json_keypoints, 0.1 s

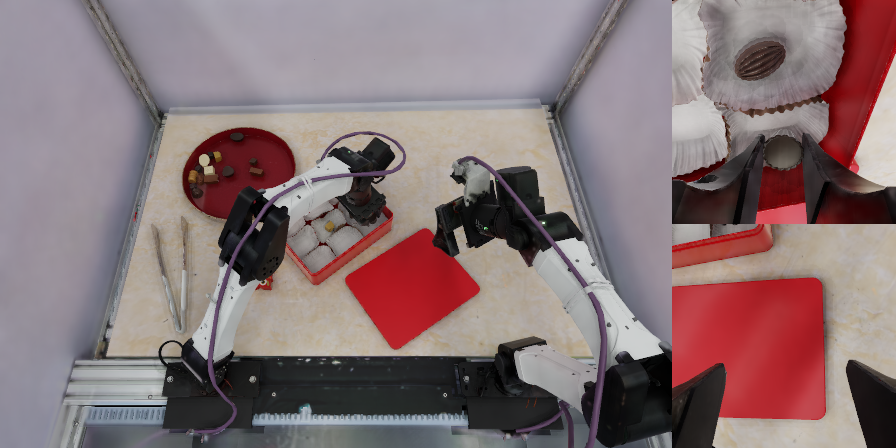R 265 -197 167, 53 46 -71, 54 -83 -14, 88. L 372 -34 44, 26 -6 -96, 61 -76 21, 28. Camera -158 16 959, 49 3 -87, 1 -100 -3
{"right": {"points": [201.6, -253.1, 251.9, 236.5, -152.3, 174.8, 294.5, -242.4, 159.2]}, "left": {"points": [341.0, -25.9, 159.9, 386.3, -51.7, 49.2, 357.2, -15.3, 39.1]}}

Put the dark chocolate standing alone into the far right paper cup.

{"right": {"points": [201.6, -253.1, 252.0, 236.2, -151.9, 175.0, 294.6, -242.5, 159.2]}, "left": {"points": [340.6, -25.7, 147.4, 381.7, -47.3, 35.2, 359.3, -19.3, 27.6]}}
